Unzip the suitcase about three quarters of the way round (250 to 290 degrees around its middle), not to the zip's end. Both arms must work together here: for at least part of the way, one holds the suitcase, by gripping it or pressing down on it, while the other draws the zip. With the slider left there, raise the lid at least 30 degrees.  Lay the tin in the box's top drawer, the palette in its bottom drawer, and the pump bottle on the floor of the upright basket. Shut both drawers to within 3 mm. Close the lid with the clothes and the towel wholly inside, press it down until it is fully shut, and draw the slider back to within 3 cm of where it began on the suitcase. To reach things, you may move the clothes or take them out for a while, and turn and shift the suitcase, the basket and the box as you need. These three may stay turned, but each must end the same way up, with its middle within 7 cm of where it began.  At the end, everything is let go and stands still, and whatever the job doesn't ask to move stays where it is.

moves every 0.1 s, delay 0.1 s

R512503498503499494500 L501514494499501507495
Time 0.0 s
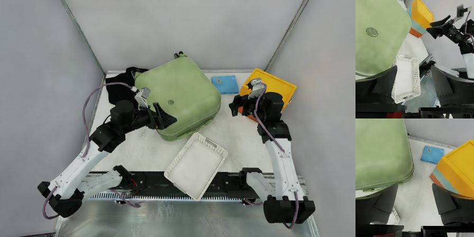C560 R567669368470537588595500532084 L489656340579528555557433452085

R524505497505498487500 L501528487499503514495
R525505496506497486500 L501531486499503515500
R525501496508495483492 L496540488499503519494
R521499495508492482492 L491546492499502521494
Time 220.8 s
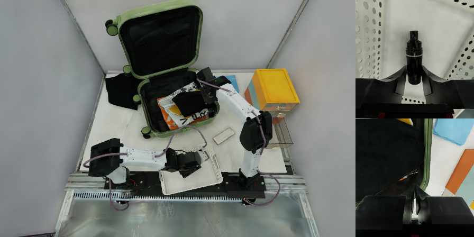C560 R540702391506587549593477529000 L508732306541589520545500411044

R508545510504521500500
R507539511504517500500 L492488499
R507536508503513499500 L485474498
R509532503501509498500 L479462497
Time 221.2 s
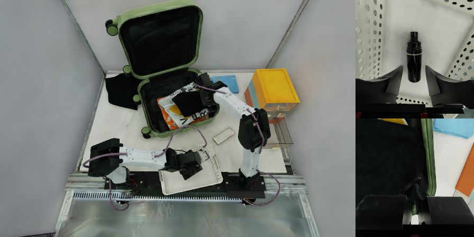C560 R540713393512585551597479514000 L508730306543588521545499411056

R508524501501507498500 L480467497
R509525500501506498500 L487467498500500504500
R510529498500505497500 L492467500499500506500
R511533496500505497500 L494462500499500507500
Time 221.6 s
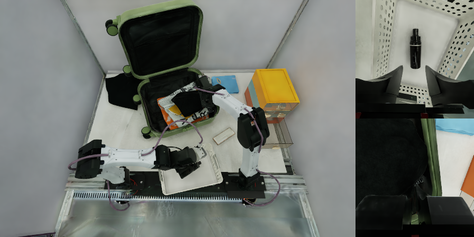C560 R540717394513585552597479510000 L505719306546586521545498411056

R511527496499505497500 L494470500499500506500
R510522501499504497500 L485471503500498505500
R509517505499502496500 L476472506501496504500
R509516506499502496500 L474470509502496502500
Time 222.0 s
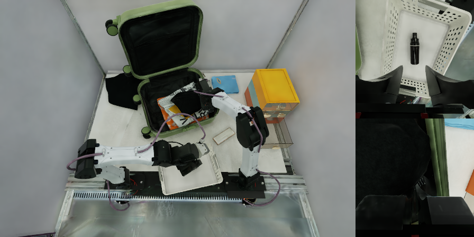C560 R541722394514585551597479508000 L506708306546586522545498411056

R507513510500501496500 L471466512504494499508
R505508514500500496500 L465470515504492498508
R503504518501499497500 L458474516505491498506
R504502515501499497500 L467484513504493500500
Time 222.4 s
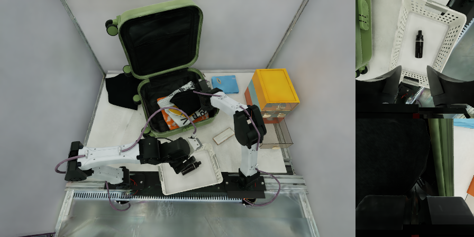C560 R541725396515585550597478508000 L499697309550582527549499413063

R502504509500497497500 L465488511504493501506
R499504507499496498500 L462493511503493502506
R495504509499495499500 L456491513503492502500
R496504507498496499500 L464494510503493502500
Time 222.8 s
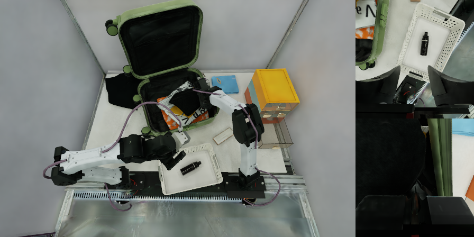C560 R540725399515584551597477509000 L490688312554577534555498416068

R491504502497495502500 L465491509503494501505
R486505497495493504500 L465492509503494502505
R482505494494491505500 L461489511504493501500
R479505494494490507500 L459481512506491499506
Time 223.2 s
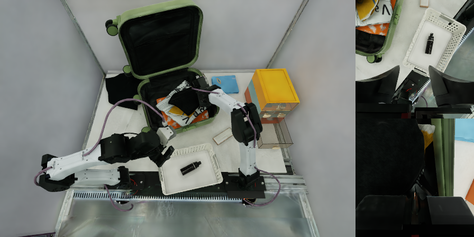C560 R538724401512585552597479512000 L481682315557571541561497421072

R476505492493489508500 L461477511507491498506
R477506492493489507500 L470480510506493500505
R476506493493488508500 L476477517502492496500
R476506493493487509500 L480475523500491493500
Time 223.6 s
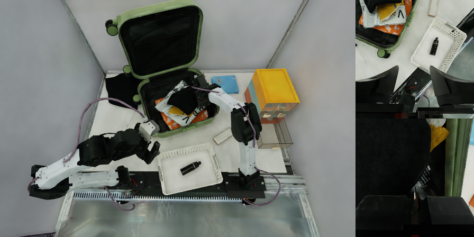C560 R534724401503587550597486519000 L470674318559563551568496427078

R479506493493488507500 L486480521498493494500
R484506493494491505500 L490480519497499492500
R489506494495493503500 L493481520496503489500
R493506493496495502500 L490479527496502487500
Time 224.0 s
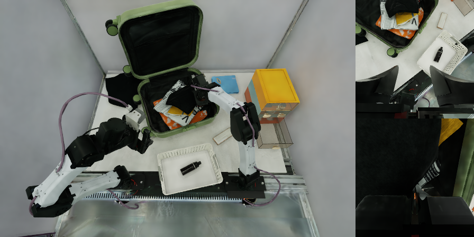C560 R529724401494588547596493527000 L461667328553558562581488442078

R494506494497496501500 L499482519498506489500
R495506494497496501500 L505481517499511488500
R496506494497497501500 L504481520499511487500
R496506495497497501500 L493477530499505484500
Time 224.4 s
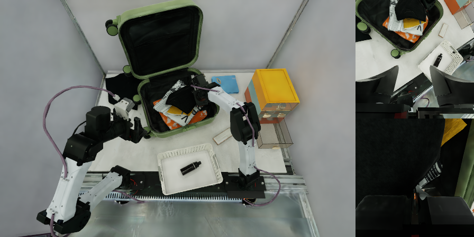C560 R529724401492588546596494528000 L456664334554555564583479448078

R497505495498498500500 L496480525500506487500
R498505496 L499480523500508486500
R499504497 L498478524501508484500
R499504497 L490474531501504482500
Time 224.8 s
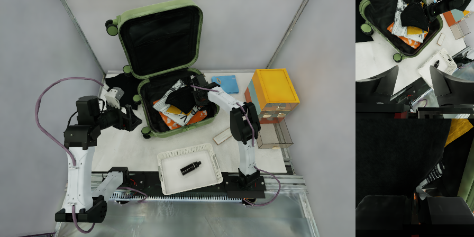C560 R528725400491589545595495530000 L450659344557550565582466454078

R499503497 L493478524502504486500
R500503498 L495479525502504486500
R500503498 L493478527501503485500
R500503498 L487471531502500482500
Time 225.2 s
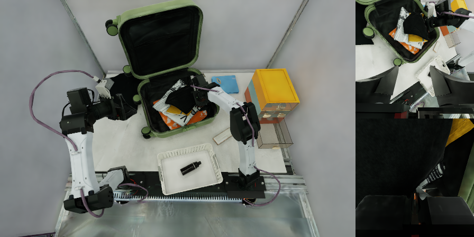C560 R528725400491589545595495530000 L445656353560545566580456459078

R500503498 L482470537501497480500
R500502498 L483472537500497479500
R501502498 L485472535500498479500
R501502498 L484469536500497479500
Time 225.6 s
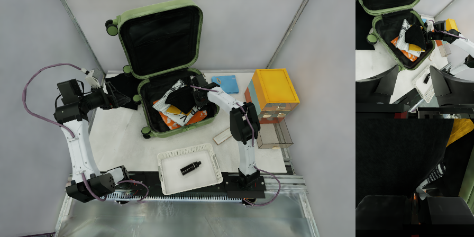C560 R528725400491589545595495530000 L439651363559538571576445466078

R501503498 L482469536500496479500
R501502499 L481470536500496480500
R501502499 L481471537499496480500
R502502499 L482470538499496480500
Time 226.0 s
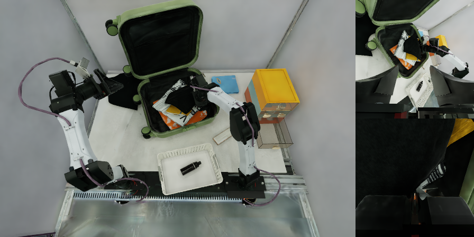C560 R528725400491589545595495530000 L433644374558529576568432474078

R501502499 L482470539499496480500
R501502499 L487477527500498485500
R501501499 L488477529503498484500
R501501499 L488477532505496482500
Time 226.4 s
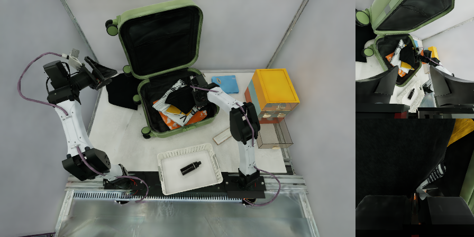C560 R528725400491589545595495530000 L428638385556522580558421481078

R501501499 L489478532506497483500
R501501499 L488486539505495480500
R501501499 L487491545504494478500
L488496540503494482500
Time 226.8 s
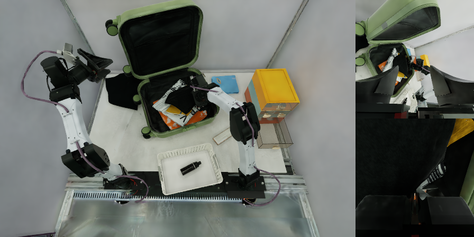C560 R528725400491589545595495530000 L425631393554509584546414479078

L488495543505493481500
L488493545506492480500
L489494538505493484500
L487496543505492482500
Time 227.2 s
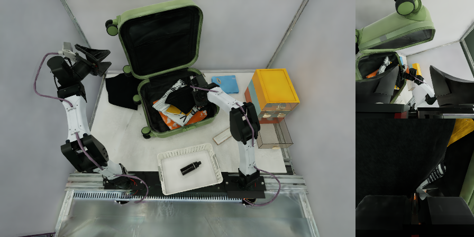C560 R528725400491589545595495530000 L423629404548496587531407479078

L486497545505491481500
L487498539505491484500
L487500541505491483500
L486498539505491484500
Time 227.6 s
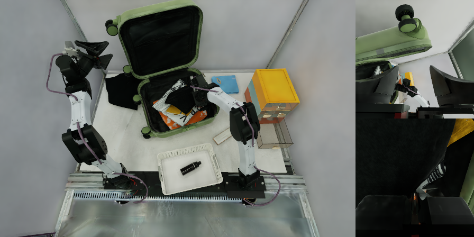C560 R528725400491589545595495530000 L421628415540486591517404478078

L487496538505491484500
L489496530504493488500
L492493524505494490500
L494491519506494492500
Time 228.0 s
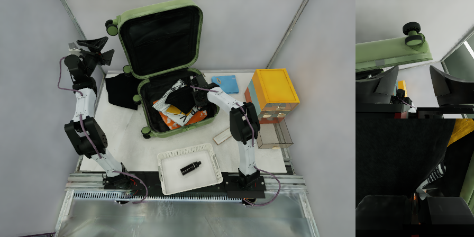C560 R528725400491589545595495530000 L419630425531480593504402478078

L496492519506495493500
L497497519505496494500
L496500518504496495500
L496500517504496496500
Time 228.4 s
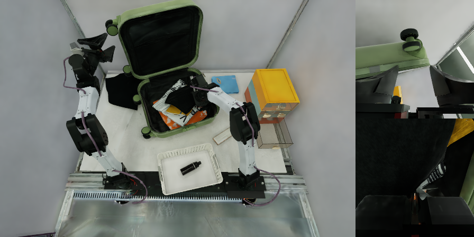C560 R528725400491589545595495530000 L419629429525475594498403475078

L496498516504496496500
L498498515504497496500
L498498513503498497500
L497499510503498498500
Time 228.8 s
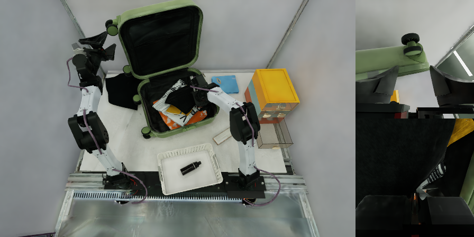C560 R528725400491589545595495530000 L419629432521473594494404473078

L497499508
L497499506
L498501506
L499502506
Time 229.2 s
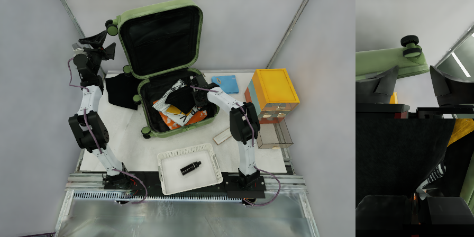C560 R528725400491589545595495530000 L418628433519471594492404472078

L499502506
L500501504
hold
L501498499
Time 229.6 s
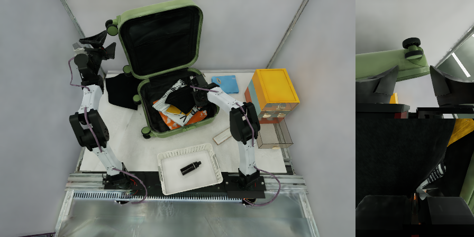C560 R528725400491589545595495530000 L418629435519471594492404472078

L501498499
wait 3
R498500498
R495500497
R494500497
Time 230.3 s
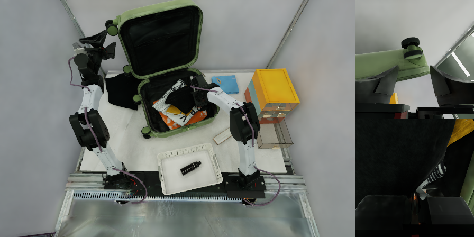C560 R528725400491589545595494530000 L418628435519470594493405471078

R491500496
R489500495
R488499494
R488500495
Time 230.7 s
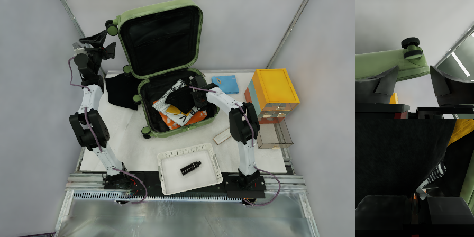C560 R527725399493589545595492530000 L418628435519470593493405471078

R489499496499500503500
R489499497499499503500
R489499497499499503500
R490499498499499503500
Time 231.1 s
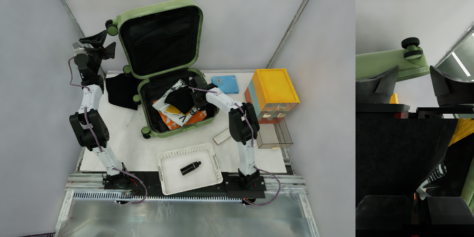C560 R527725399494589545595492530000 L418629435519470593493405471078

R490499498499499503500
R490499498499499503500
R490499498499499503500
R484498496499499505500
R480498494498499506500
R477498493498498506500
R475497492498498507500
R477497494499498507500
R478497495499498507500
